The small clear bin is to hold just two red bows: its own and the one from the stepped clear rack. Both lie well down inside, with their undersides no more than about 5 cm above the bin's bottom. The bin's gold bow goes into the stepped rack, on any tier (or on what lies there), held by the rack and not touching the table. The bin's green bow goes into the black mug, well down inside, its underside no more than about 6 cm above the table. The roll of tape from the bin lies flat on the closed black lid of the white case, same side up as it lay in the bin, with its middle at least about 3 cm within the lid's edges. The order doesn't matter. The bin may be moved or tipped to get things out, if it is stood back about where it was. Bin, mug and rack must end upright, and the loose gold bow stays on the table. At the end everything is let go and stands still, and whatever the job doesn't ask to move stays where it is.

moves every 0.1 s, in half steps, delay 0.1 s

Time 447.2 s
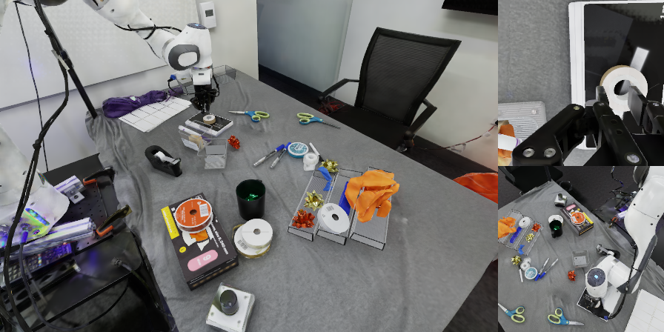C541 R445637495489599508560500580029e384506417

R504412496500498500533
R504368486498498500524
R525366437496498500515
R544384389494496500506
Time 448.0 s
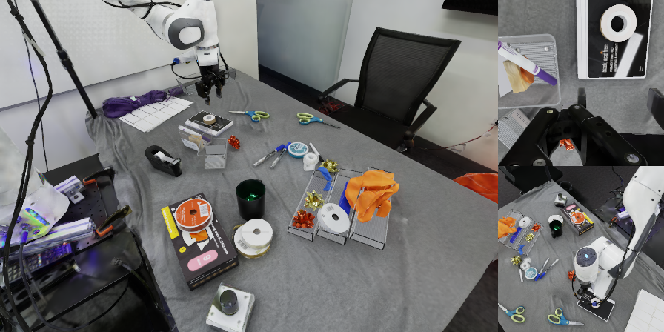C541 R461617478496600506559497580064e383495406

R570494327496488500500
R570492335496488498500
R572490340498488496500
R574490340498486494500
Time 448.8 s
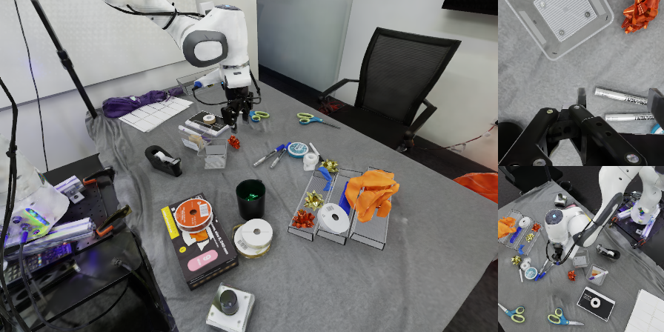C541 R489617428501600499555500584064e391492392

R579496346498486494500
R583498348498488494500
R591500348496488494500
R597504348496488494500
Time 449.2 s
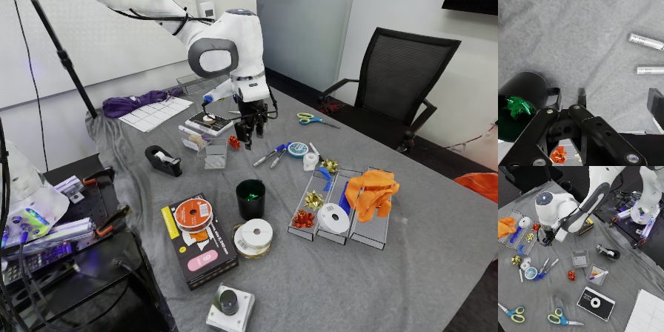C541 R501615404505600497552500585064e395493385

R601508350496488496500
R605510350496488496500
R607514350498488496500
R607516350498488498500
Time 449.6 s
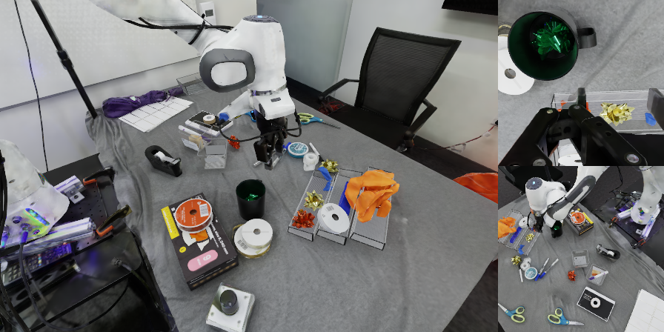C541 R515614380509599495550500587064e402497379

R591532376500490500500
R574548404502490502500
R545544451504492504500
R526534487506492504500
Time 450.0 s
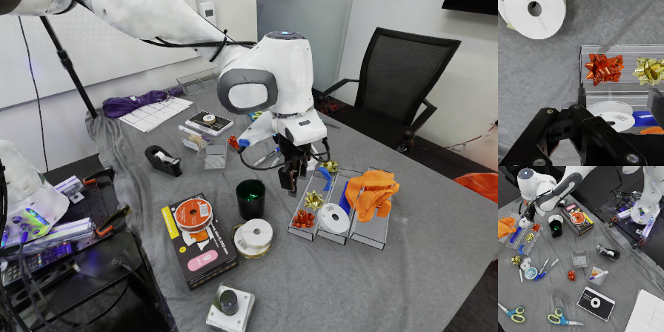C541 R528617359512599491548502588064e410504373

R514518508508494504500
R506506514508494504500
R502502512508494504500
R500502508508496504500
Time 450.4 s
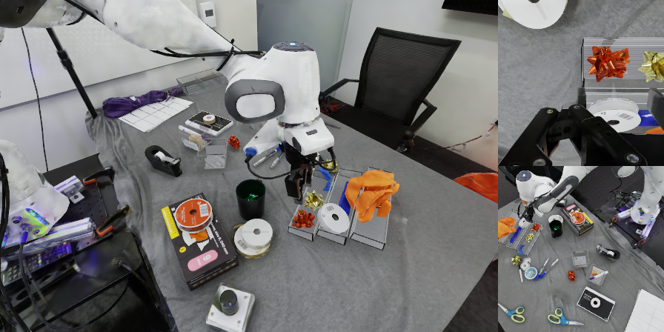C541 R531620358512599491547502588064e413508372

R498504504508496504500
R498504500506498504500
R498504498
hold
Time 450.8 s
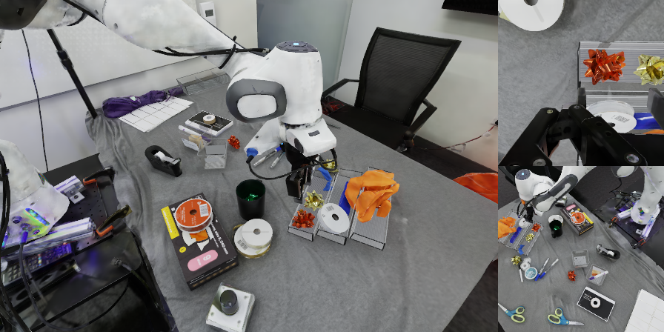C541 R530620359510599494545500589064e413509372

hold
hold
hold
hold
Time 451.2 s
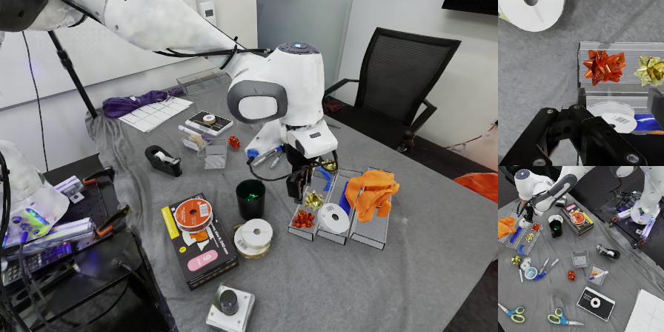C541 R530621359510599495545500589064e414509371

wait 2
R508534502
R516570504
R520608502
R526630497
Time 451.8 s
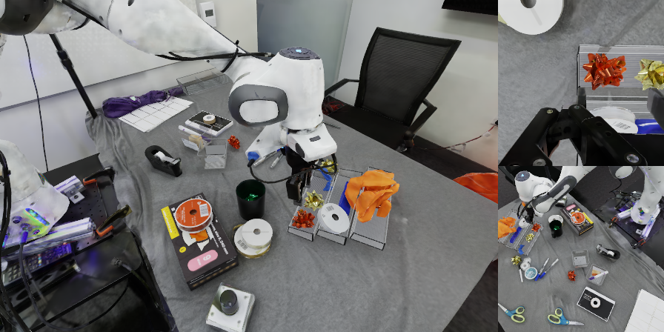C541 R530625359509600495545501589064e415512371

R530626493
R532612489498502494500
R530584491500502492500
R526562495500500492500
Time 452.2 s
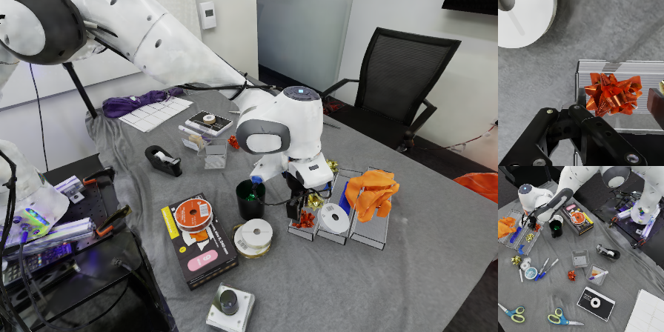C541 R531643359507600494545502589064e420522371

R524534499500500492500
R520516498500500492500
R516506496500502492500
R514502496500502494500
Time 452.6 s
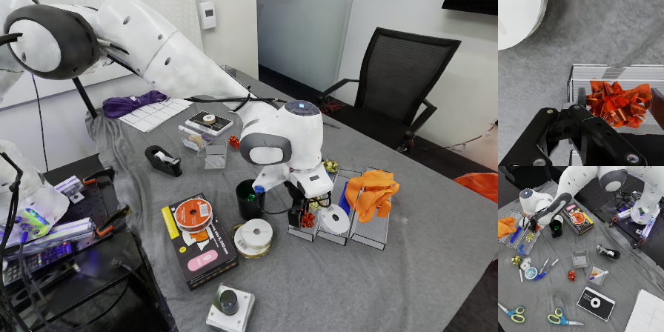C541 R532649359507600494545502589064e422527371

R512500496500502494500
R512502496500500494500
R510502498500500494460
R506504500500500496460
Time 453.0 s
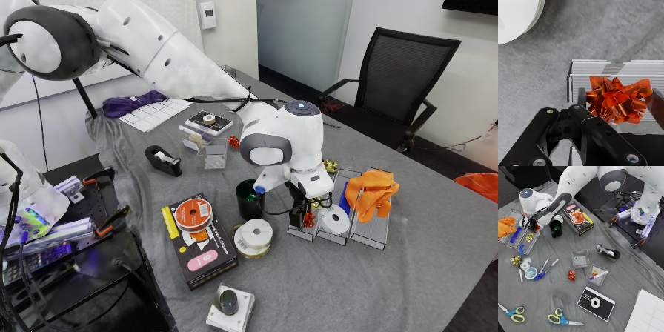C541 R533649358509599495545501589062e422528371

R502502500500500498460
R498502500500500500460
R498500500500500500460
R498500500500500500466
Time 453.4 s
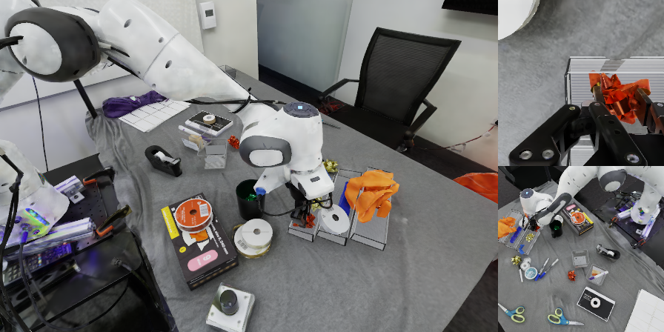C541 R534650358510599495545500589034e423528370

R498500500500500500466
R498500500500500500466
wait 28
R496478502
R494460502
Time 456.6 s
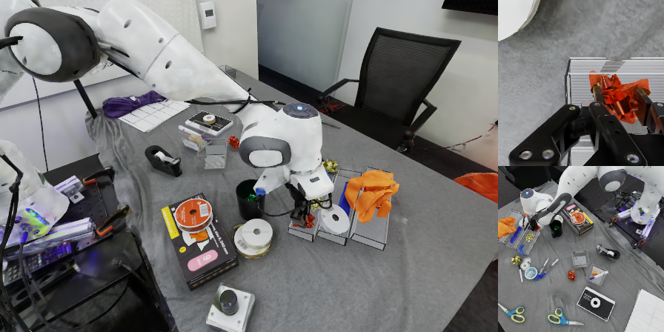C541 R534650358510599495545500589034e422527370

R490412504
R486372506
R476338511498488504490
R466320515496476508490
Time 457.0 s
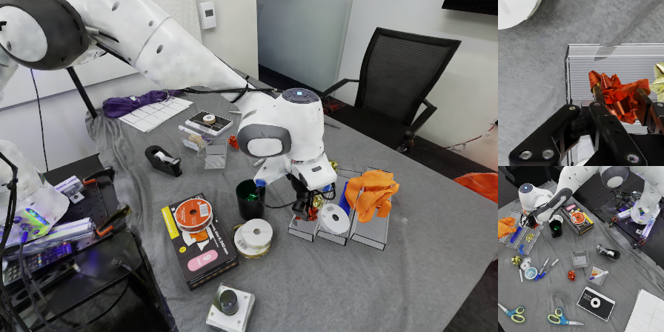C541 R535639358513599496545498589034e420521370

R429352546496462512490
R394390576496454512490
R364444605496448512490
R347480619496442514490
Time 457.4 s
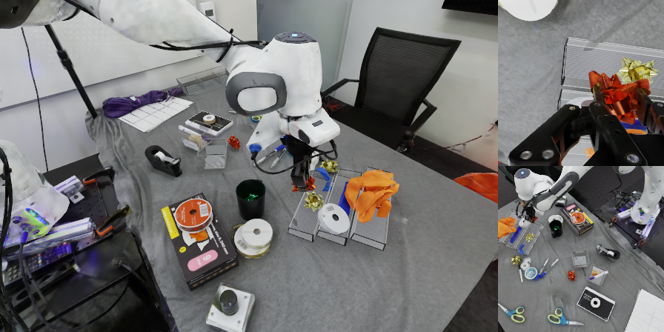C541 R529616366512599497529500596034e411505371

R343496621496438512490
R349498615496434508490
R356496609496432506490
R360492605498432504490
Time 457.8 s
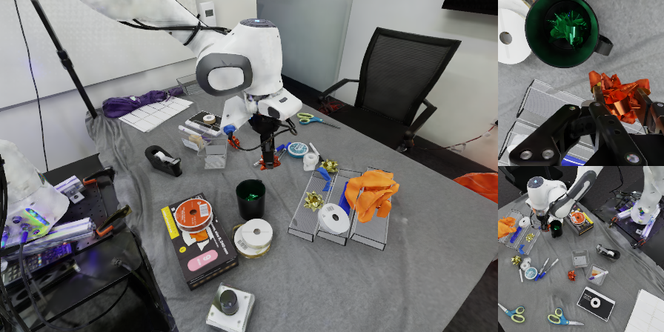C541 R508616386505600499498501600034e400493374

R364488605498434504490
R366488605498434502490
R370488605498436502490
R372488605498440502490
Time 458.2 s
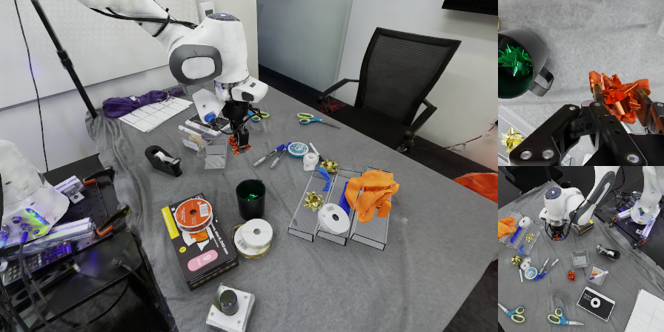C541 R486616405502600500464501593034e390486376

R376492605498446502490
R380496605498450500490
R406518584498460500490
R433538563500468498490
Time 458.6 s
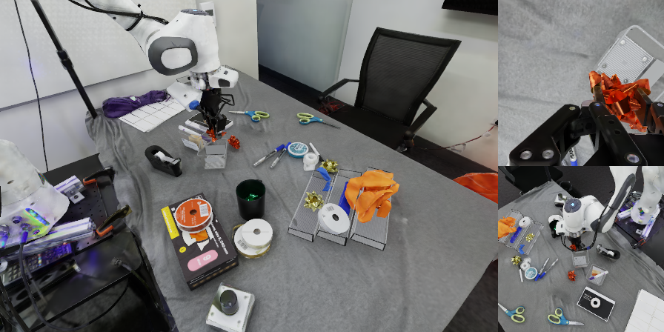C541 R465617424499600500440500580034e381482378

R471532531500482498490
R500520508500490498490
R518508500
R526504501
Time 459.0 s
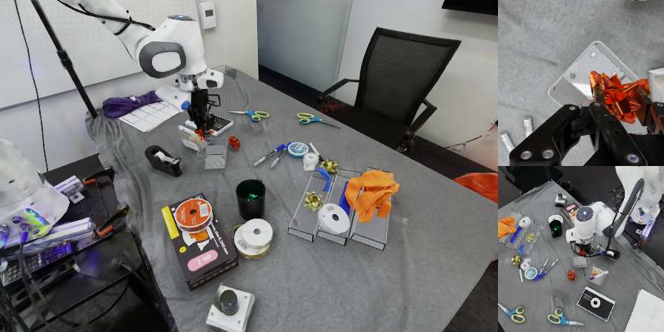C541 R456621429498600499432499573034e379481380

R526502501
R526502501
R524504501
R520504502
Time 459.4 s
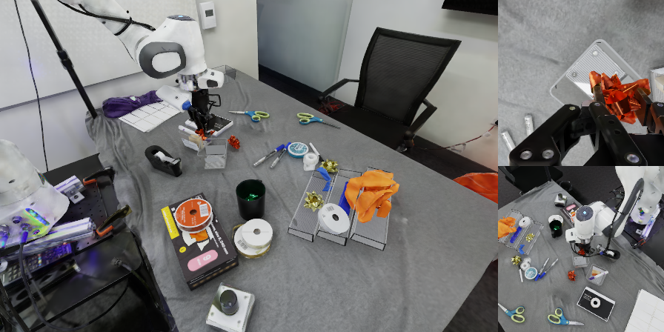C541 R457620429499600500431500573034e379481380

R514504504
R508504506
R502502504
hold
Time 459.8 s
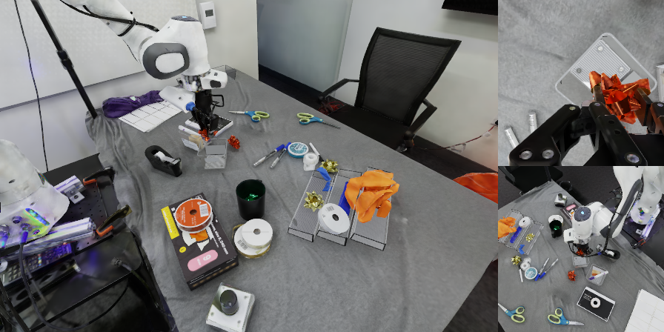C541 R460621429500600500431500573034e381482380

hold
R496498500
hold
hold
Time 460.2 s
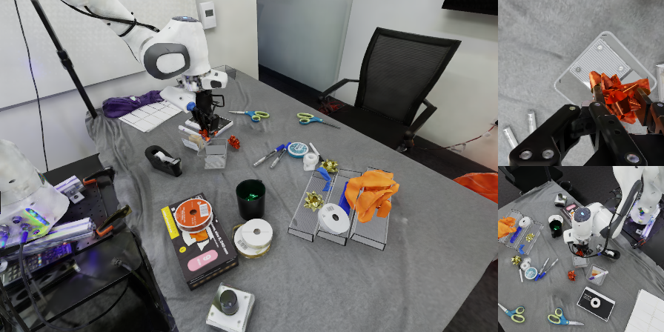C541 R460621430500600500431500573034e381482381

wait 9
R510528502500496500490
R522556508500492500490
R522592508500492500490
R522618510500492500490
R520620510
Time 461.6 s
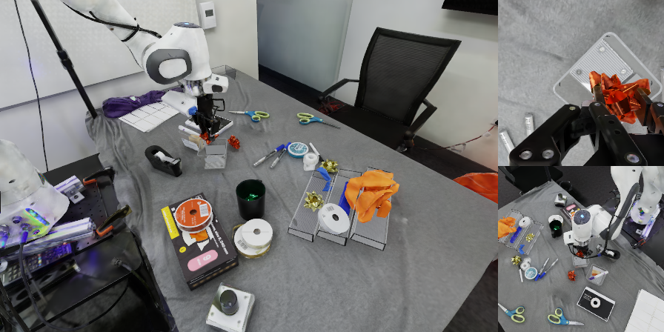C541 R460627429499600499430500571034e384484382

R520610510
R518586510
R516566508
R516542508
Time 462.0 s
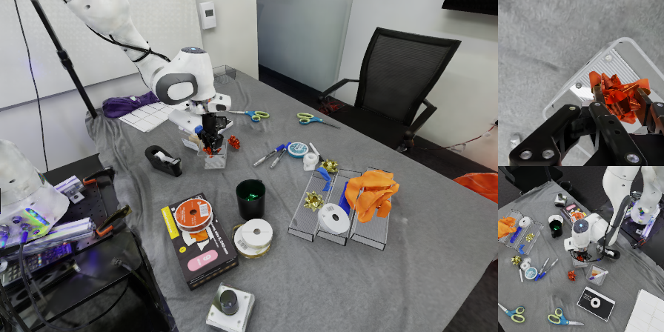C541 R460641429498600498429500570034e393491386

R514524508
R514514510502500496540
R514510508502500496540
R512510508502500498540
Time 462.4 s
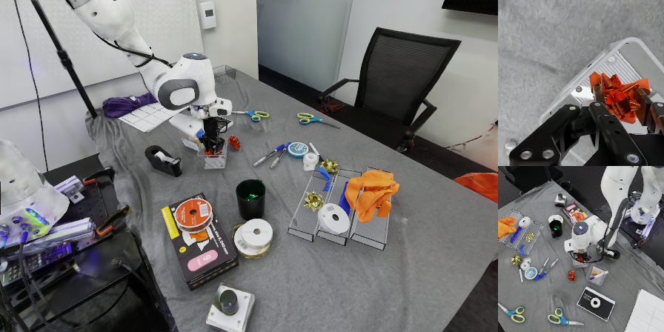C541 R460644429499600499428500570038e395493387

R512510506502500498532
R510510506502500498523
R508510504500500498514
R504508502500500500505
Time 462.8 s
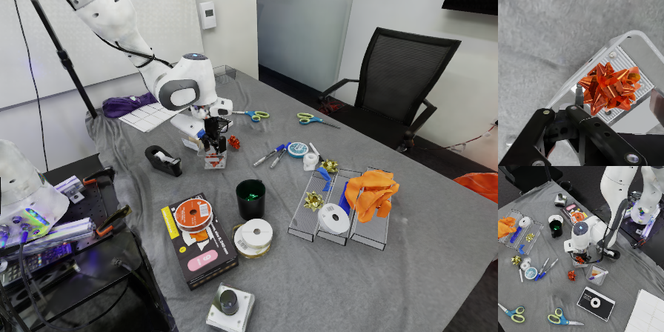C541 R461644430500600499428500570071e395493387

R502504500
hold
hold
hold
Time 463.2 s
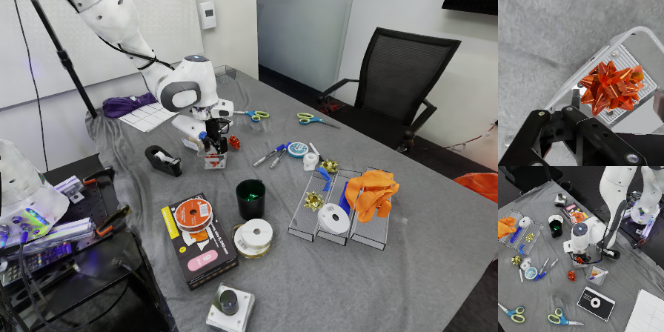C541 R462645430500600499428500570074e396494388

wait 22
R498480500
R498462500
R498414500500502500505
R498372502500502500505
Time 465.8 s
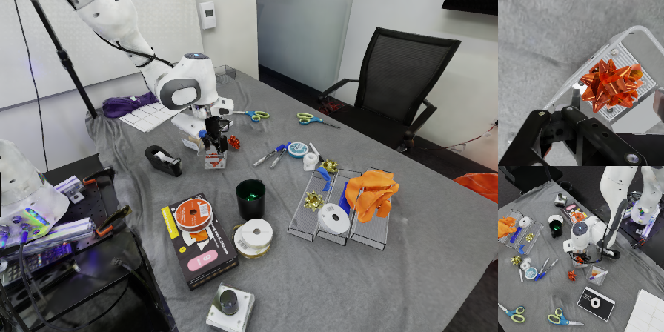C541 R462643430500600499428501570074e394493387

R521368536502510500500
R544380571502518500500
R572430610502524502500
R595478640502528502500
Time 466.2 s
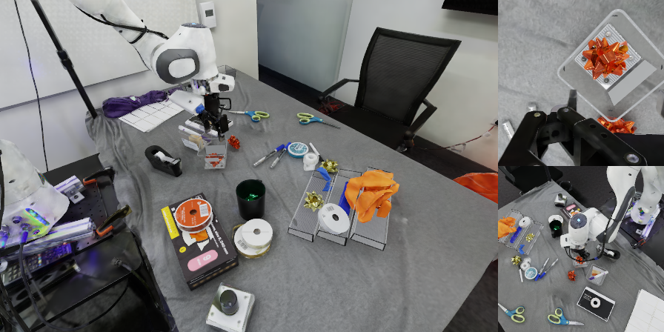C541 R466624434501600498432502573079e387487384

R591534634502524504500
R583580620502520504500
R560586579502512504500
R543572549502506504500
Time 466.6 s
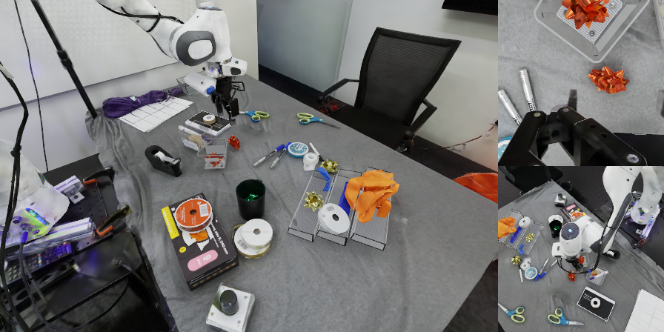C541 R476621449501600499441501581079e392492389

R531546529
R524524523
R518514520
R512514518
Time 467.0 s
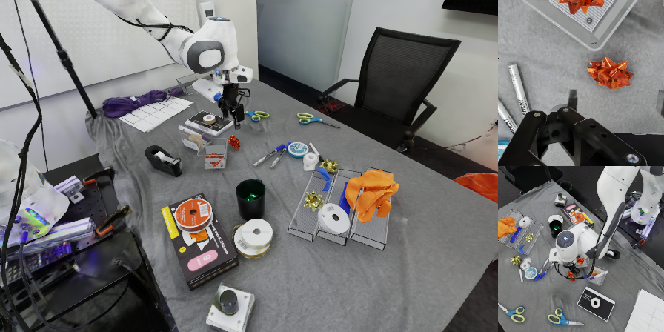C541 R479627452500600499442501582079e397498393

R508516516
R504516512
R502512508
R502506502
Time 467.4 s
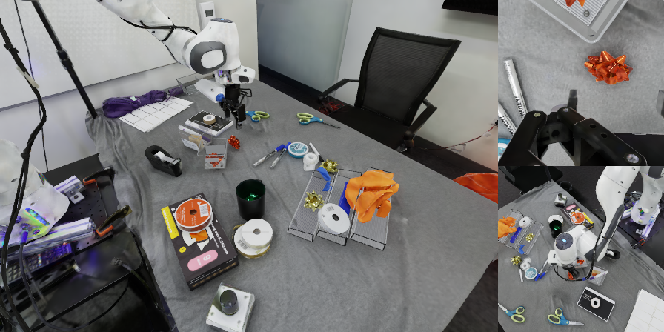C541 R480628454500600500443500582079e398499394

hold
R500496496
R498494498
R496496498
